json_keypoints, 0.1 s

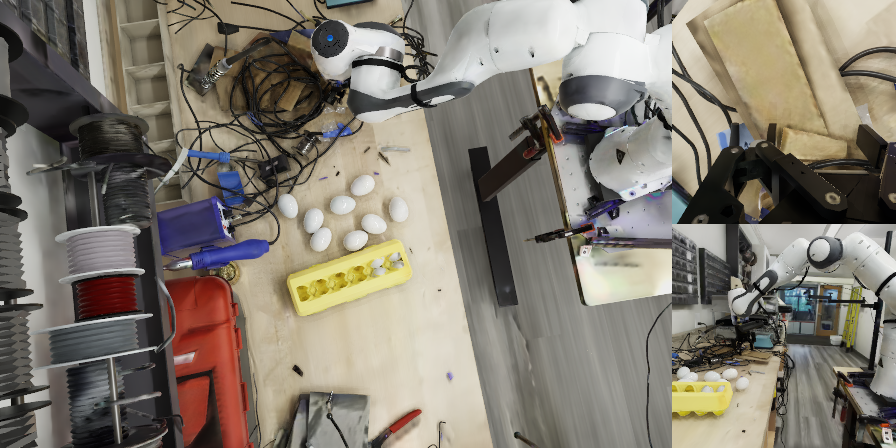R 628 -304 47, -14 -14 -98, 63 76 -19, 77. Camera 749 219 1263, -3 -15 -99, -99 17 0
{"arm": {"points": [644.4, -288.0, 165.0, 597.9, -341.0, 56.5, 658.6, -267.7, 38.0]}}

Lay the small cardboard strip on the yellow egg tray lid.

{"arm": {"points": [649.0, -292.6, 153.9, 603.7, -346.1, 45.0, 664.9, -272.9, 26.9]}}
